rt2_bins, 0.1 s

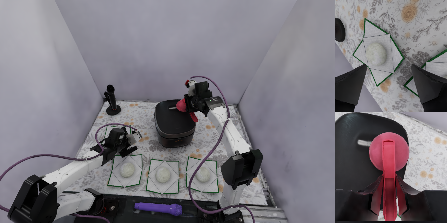R 473 -129 269, 68 33 -65, 43 -90 1, 25. L 320 248 97, 71 -8 -70, -61 -57 -55, 92. Camera -72 -45 850, 66 4 -75, 7 -100 1

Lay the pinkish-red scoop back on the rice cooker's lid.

0 127 146 130 130 125 131 216 128 128 128 128 128 128 0
